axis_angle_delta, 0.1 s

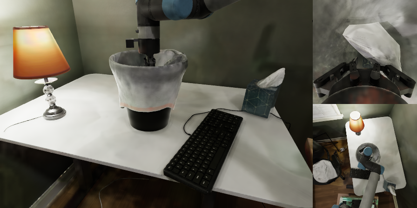R 668 -77 187, -6 7 -100, 59 -80 -9, 48. Camera 317 502 433, 44 -78 -44, -87 -49 0

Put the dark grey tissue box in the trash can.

position: 0.0 -0.1 0.4; rotation: -0.43 -0.90 0.04 0.1; gripper: 4.8
